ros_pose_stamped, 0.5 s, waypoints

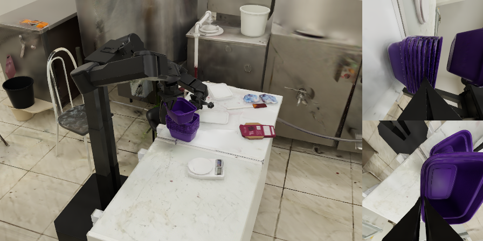R 328 -16 251, 2 -1 -100, 61 79 0, 6. L 368 170 120, -15 -92 -35, -7 -34 94, 0. Camera 934 -1451 1240, -29 77 -56, 93 36 0
right_pose: {position: {x: 0.3282, y: -0.0163, z: 0.2513}, orientation: {x: 0.321, y: 0.947, z: -0.004, w: 0.010}}
right_gripper: {position: 0.0058}
left_pose: {position: {x: 0.3682, y: 0.1695, z: 0.1202}, orientation: {x: 0.818, y: -0.071, z: -0.044, w: 0.569}}
left_gripper: {position: 0.0000}

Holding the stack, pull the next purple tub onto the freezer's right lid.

right_pose: {position: {x: 0.3057, y: -0.0939, z: 0.2217}, orientation: {x: 0.573, y: 0.819, z: -0.003, w: 0.006}}
right_gripper: {position: 0.0000}
